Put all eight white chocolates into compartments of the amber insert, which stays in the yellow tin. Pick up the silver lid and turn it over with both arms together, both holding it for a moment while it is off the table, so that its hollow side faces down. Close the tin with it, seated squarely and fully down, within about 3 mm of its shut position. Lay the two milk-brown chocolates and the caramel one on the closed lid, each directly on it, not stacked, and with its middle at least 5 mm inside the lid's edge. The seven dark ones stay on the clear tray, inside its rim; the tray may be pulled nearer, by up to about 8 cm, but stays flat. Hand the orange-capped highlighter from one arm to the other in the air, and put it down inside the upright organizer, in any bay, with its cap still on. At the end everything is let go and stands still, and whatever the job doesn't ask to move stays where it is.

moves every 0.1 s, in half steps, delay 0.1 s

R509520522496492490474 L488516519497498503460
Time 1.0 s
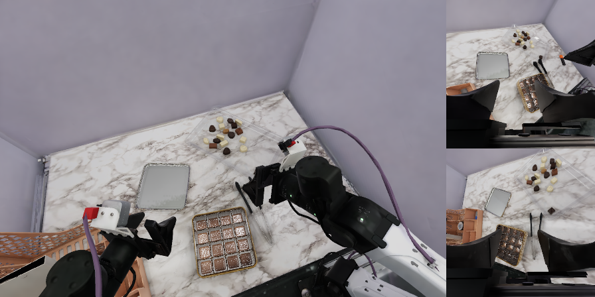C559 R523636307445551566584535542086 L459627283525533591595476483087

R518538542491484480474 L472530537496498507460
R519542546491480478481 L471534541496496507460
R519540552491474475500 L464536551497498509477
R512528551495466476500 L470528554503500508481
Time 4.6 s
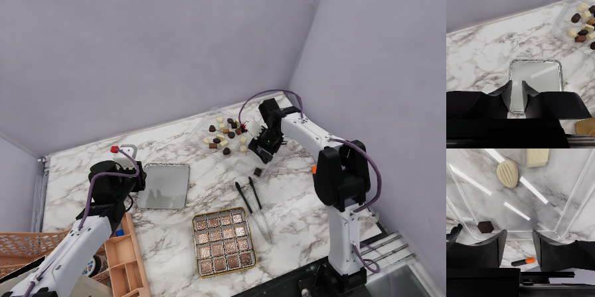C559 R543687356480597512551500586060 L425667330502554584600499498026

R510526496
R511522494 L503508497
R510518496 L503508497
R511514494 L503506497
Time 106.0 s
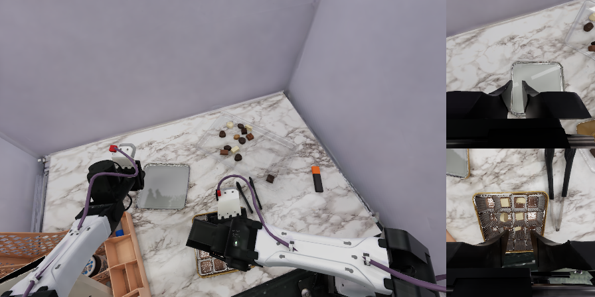C559 R504669280492588547598499518051 L424667330501553585600500498026

R504460588511494505500
R492462592514492511500
R486462601516492512500
R482466605516492512500
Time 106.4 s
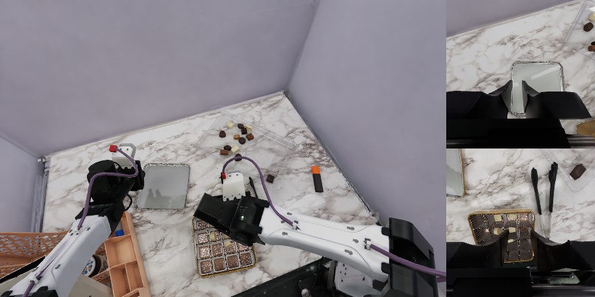C559 R508668293495586550599496517051 L424667330501553585600500498026

R479470605517492511500
R476476605516492510500
R477480575511492508500
R479480577511492508500
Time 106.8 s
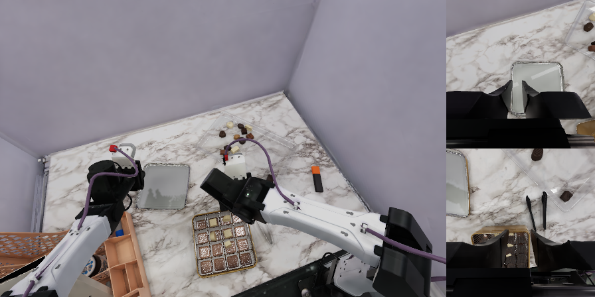C559 R508667307493583555599497517051 L424667330501553585600500498026

R479476582513492510500
R477474601514492511500
R479476582513494510500
R479476582513494510500
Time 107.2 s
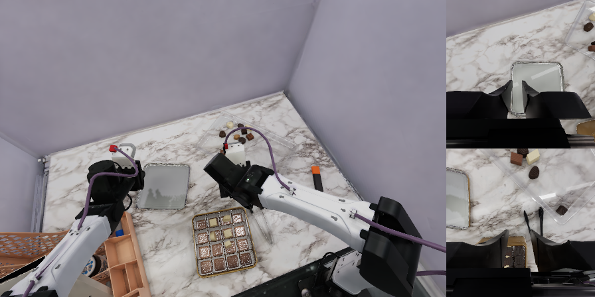C559 R508667318493581558598497517051 L424667330501553585600500498026

R477474584514492511500
R477474601516494512500
R481474582514496511500
R481474585516494510500
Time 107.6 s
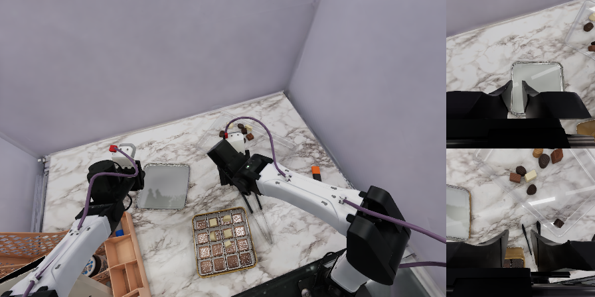C559 R508668329492579561598497518051 L424667330501553585600500498026

R479470585516492510500
R478468604517492511500
R481470585514496511500
R484472588516496510500
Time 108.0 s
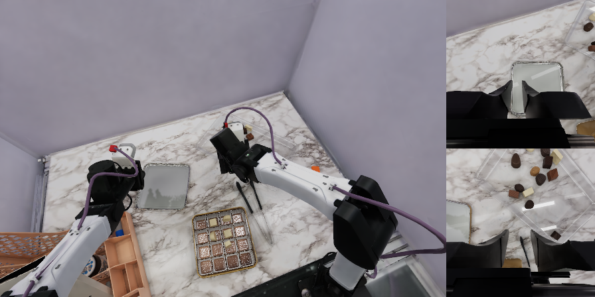C559 R508668340491577564598497518051 L424667330501553585600500498026

R482472588516494510500
R479468605519494510500
R483470587516494510500
R489470586516494510500
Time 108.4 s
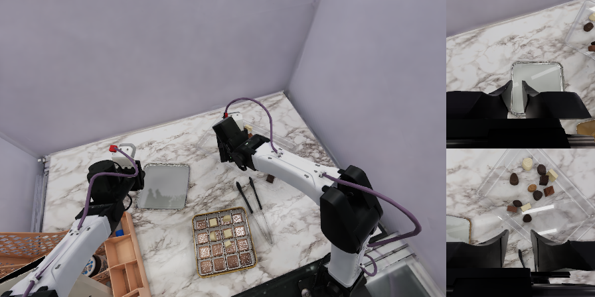C559 R508669352490574566598497518051 L424667330501553585600500498026

R487470588516494510500
R482468602520494511500
R485474613520494511500
R489482612519494510500
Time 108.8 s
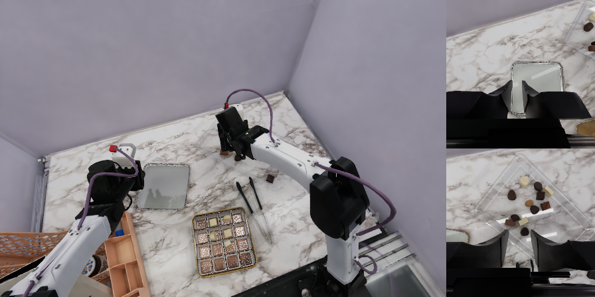C559 R508669363489571569598497518051 L424667330501553585600500498026

R487480602517494508500
R486482601519494510500
R486484592517494508500
R484482585517494508500
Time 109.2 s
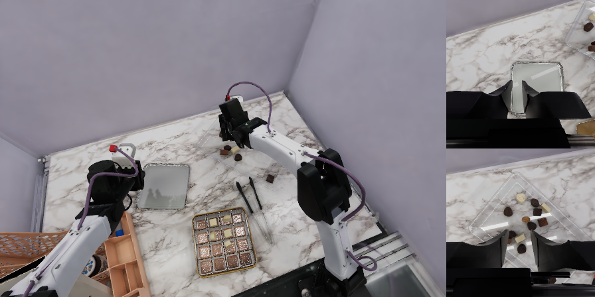C559 R508672377489569572598497518051 L424667330501553585600500498026

R485478567514494508500
R487478557514494508500
R487474551513494510500
R488474553514496508500
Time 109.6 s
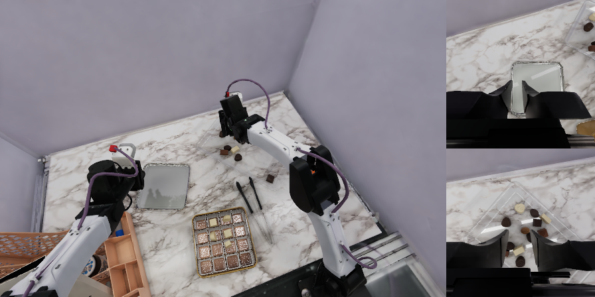C559 R508676384488567573598497519051 L424667330501553585600500498026

R489476551513496510500
R492476545511496508500
R491476541511496508500
R491472538513496507500
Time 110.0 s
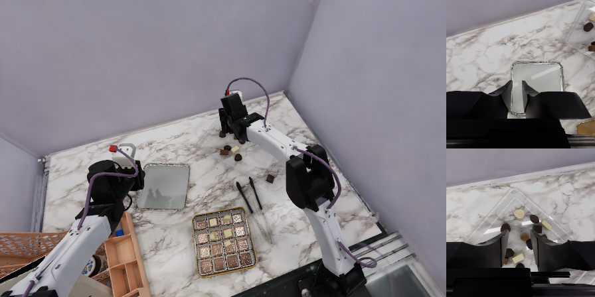C559 R508677389487566574598498519051 L424667330501553585600500498026

R489472537513496507500
R491472536513496507500
R491470533511496508500
R493468530511496508500
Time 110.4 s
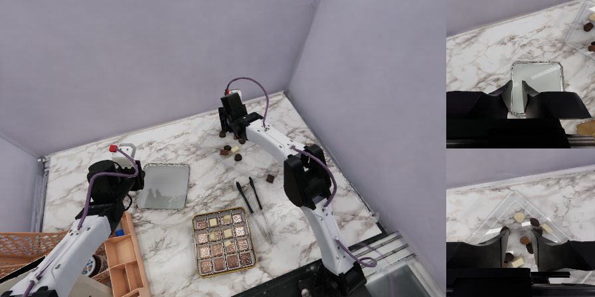C559 R507678391487566574598498519051 L424667330501553585600500498026

R493464527511496508500
R490462524511496508500
R490462524511498508500
R490462524511498508500
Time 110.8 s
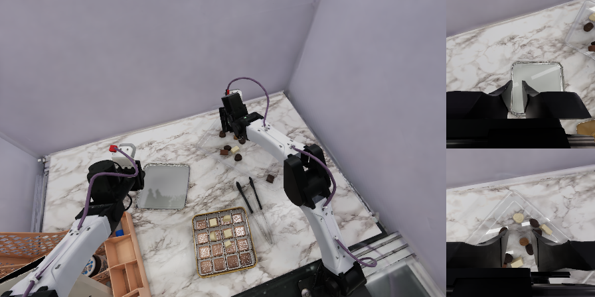C559 R508679391487566574598498520051 L424667330501553585600500498026

R490464521510498507500
R495478514507498504500
R499492507
hold
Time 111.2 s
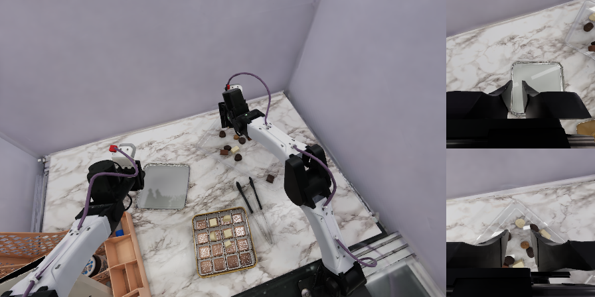C559 R507674394484561577598500520051 L424667330501553585600500498026

R500504497
R500504497
R500504497
R500504497
R500504497
R500504497
R500504497
R501504499
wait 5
R497512511500500500491
R495524523500500500491
R493532533500500500493
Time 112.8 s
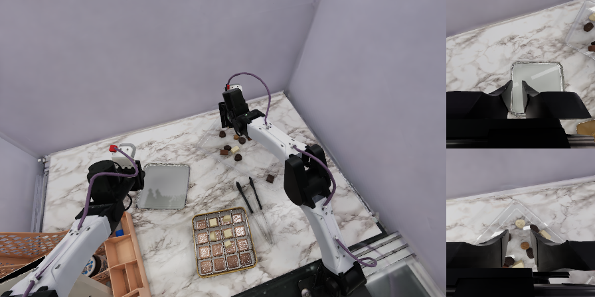C559 R506675395483561577598500521046 L424667330501553585600500498026

R496538533
R502524521
R504518513
R503512506
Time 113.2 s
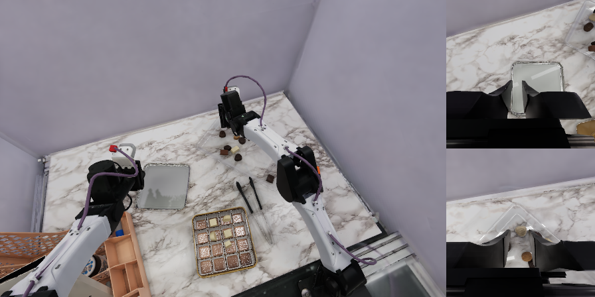C559 R505682400484562577598500520043 L424667330501553585600500498026

R500502506
R500506506
R499510507
R499510507
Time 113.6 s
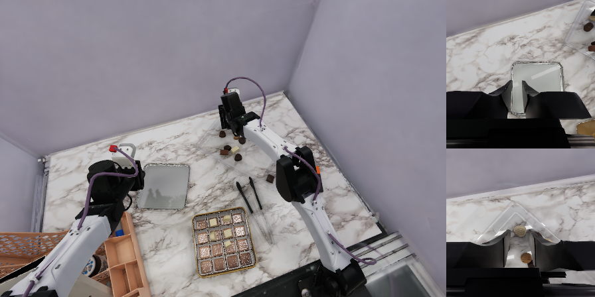C559 R505684399485563576598499520043 L424667330501553585600500498026

R499512507
R499512507
R500514506
R500518503
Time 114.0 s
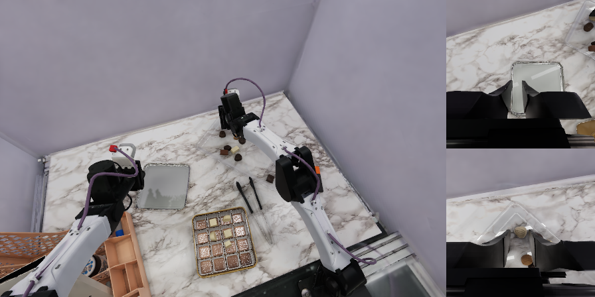C559 R505684400484562577598500520043 L424667330501553585600500498026

R503520500
R503518500
R503516500
R503512500
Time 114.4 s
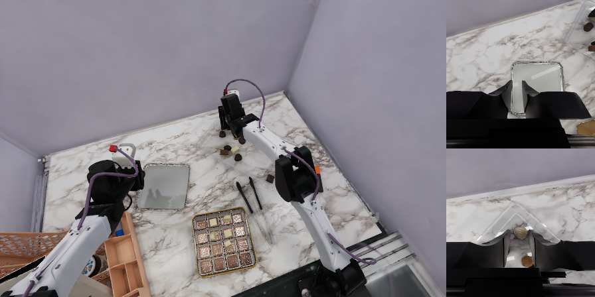C559 R505686400484561577598500520043 L424667330501553585600500498026

R503510500
R503508500
R503504500
hold
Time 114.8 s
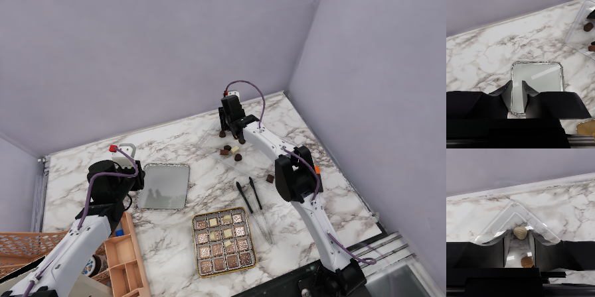C559 R505687400484562577598500521043 L424667330501553585600500498026

hold
hold
hold
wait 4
R499498499500500500460
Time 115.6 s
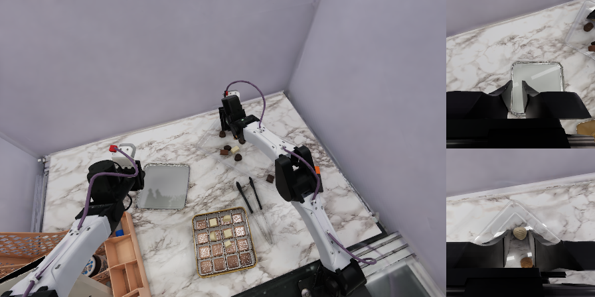C559 R505687400484562577598500521043 L424667330501553585600500498026

R500498500500500500460
R500498500500500500470
R500496500500500500470
R500496500500500500470
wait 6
R497474497
R496452493
R495428479499500499490
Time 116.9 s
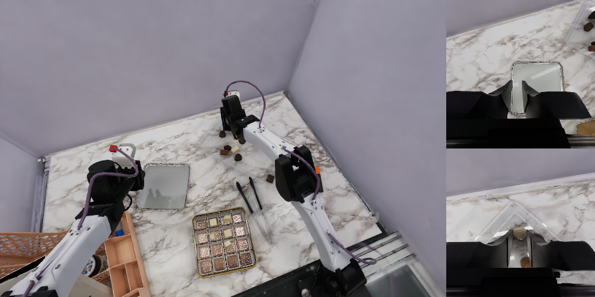C559 R505687400484562577598500521031 L424667330501553585600500498026

R494404466
R494380446499502501490
R492358431499502501490
R486360417500502503490
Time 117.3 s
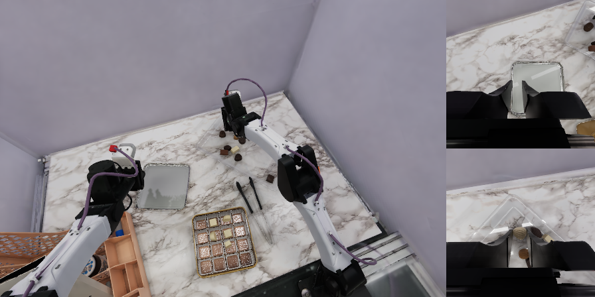C559 R507683396485566573598498521031 L424667330501553585600500498026

R482378410500502503490
R486416417
R490446415496506501490
R494464411493506502490
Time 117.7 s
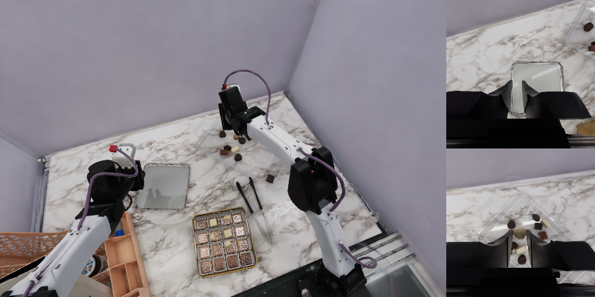C559 R505668384483567573597499523031 L424667330501553585600500498026

R496470410492508500490
R490462404496506501490
R486454405499506504490
R489458400499506504490
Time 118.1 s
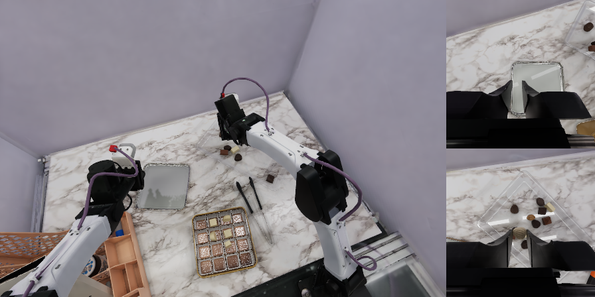C559 R504669371485572568597498523031 L424667330501553585600500498026

R487458404500508506490
R490464404500508503490
R491470403499508501490
R493474401497508503490
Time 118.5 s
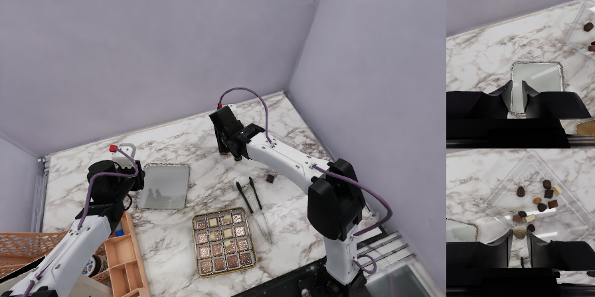C559 R502667356485574565597499524031 L424667330501553585600500498026

R494476400496510501490
R498476401496510501490
R498476401496510501490
R501478398496510499490
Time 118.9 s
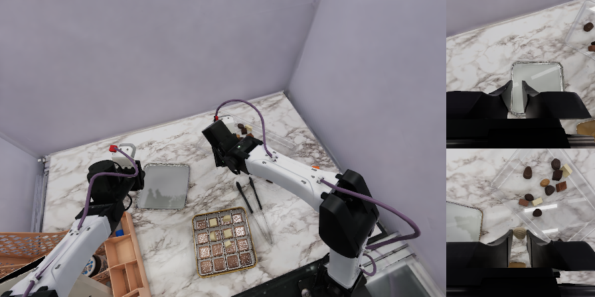C559 R500666341485577562597500524031 L424667330501553585600500498026

R501480398496510499490
R503482397496510499490
R505486397496510499490
R508488399494510497490
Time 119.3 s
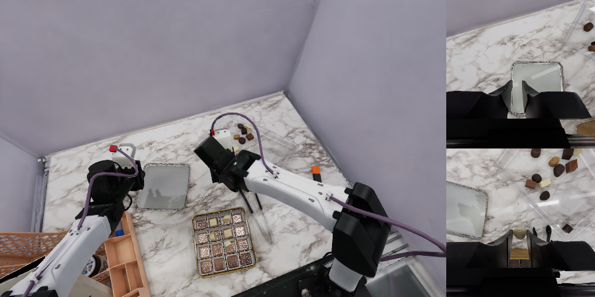C559 R497665326485579559597500524031 L424667330501553585600500498026

R510486401494510497490
R510488401494510497490
R511488399494510497490
R513490398494510497490
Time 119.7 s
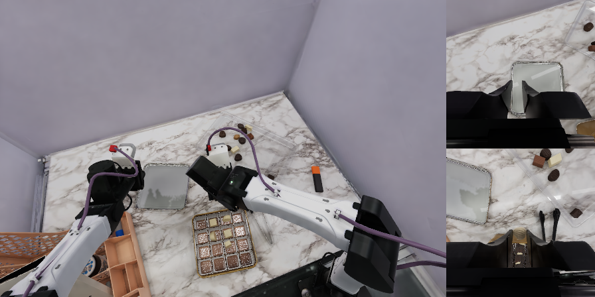C559 R495665312485582555597501524031 L424667330501553585600500498026

R511490399494510497490
R515492401496512496490
R515492401494512494490
R517494402496512493490
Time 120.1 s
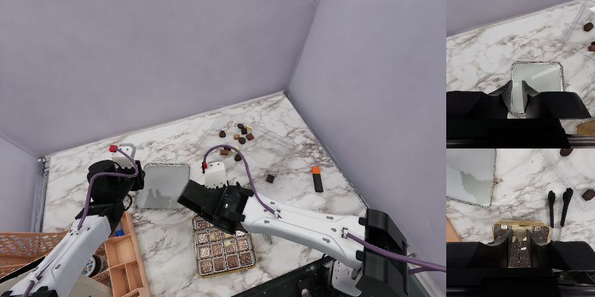C559 R493664296485584551597502524031 L424667330501553585600500498026

R518494409496510493490
R519500415497510494490
R519502423499510496490
R520502445503512497490
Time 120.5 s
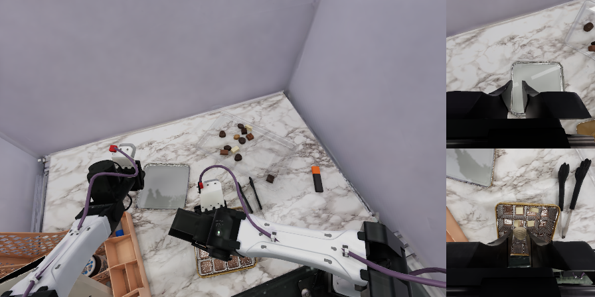C559 R492666282487587547597502524031 L424667330501553585600500498026

R523512459504510496490
R524518470504510496490
R521518478506510497490
R517516483507508498490
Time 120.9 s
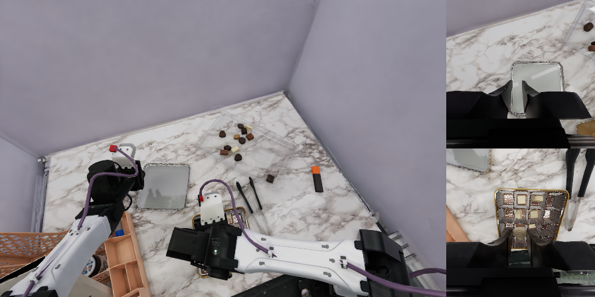C559 R493668274488588546597501523031 L424667330501553585600500498026

R511516489507506498490
R510516493507506498490
R510512496507504498490
R510516498508504497490
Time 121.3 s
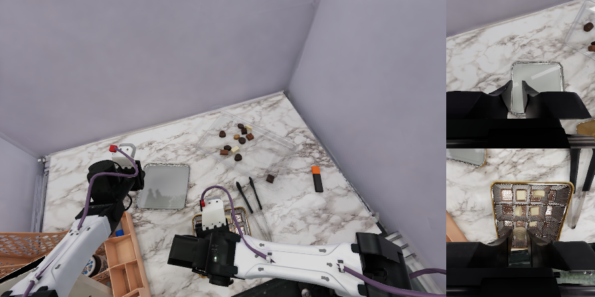C559 R493671272488588546598502521031 L424667330501553585600500498026

R511520500508504497490
R510522501508504497490
R511520503507504496490
R510514501507504496490
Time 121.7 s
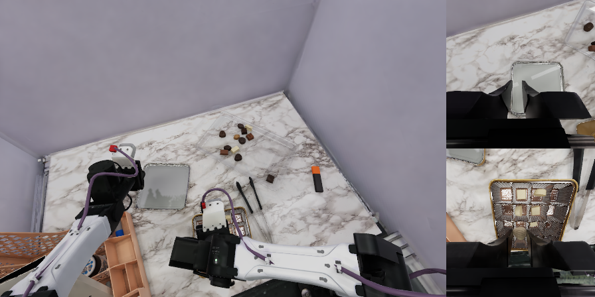C559 R493673271488588546598503521031 L424667330501553585600500498026

R510510501507504496490
R513510501508504494490
R514510503507502493490
R516510501507502493490
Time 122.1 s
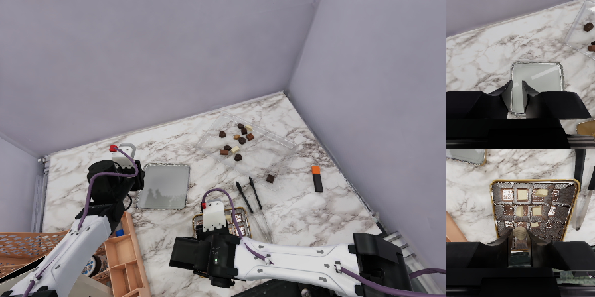C559 R493673271487588546598504521031 L424667330501553585600500498026

R513510501507502493490
R511508503506502494490
R507504501
R507504501
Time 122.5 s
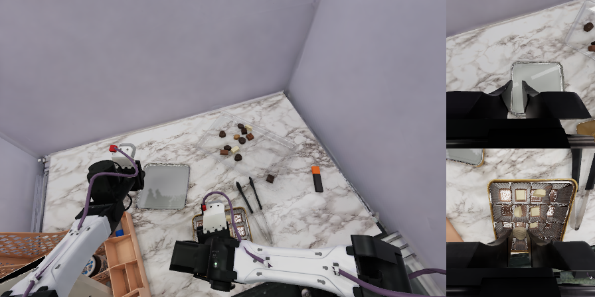C559 R494674271489586549598501520031 L424667330501553585600500498026

R507502501
R504502499
hold
hold
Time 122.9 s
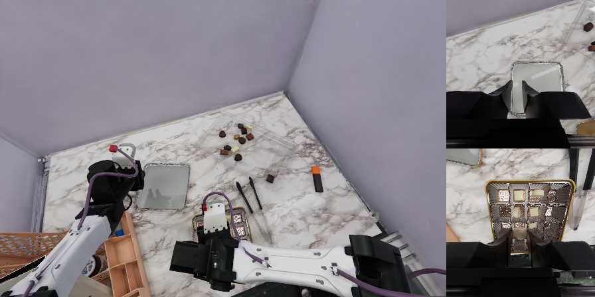C559 R494674272490586550598500520031 L424667330501553585600500498026

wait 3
R500506500
R500514500
R500520500
R496522501497500503490
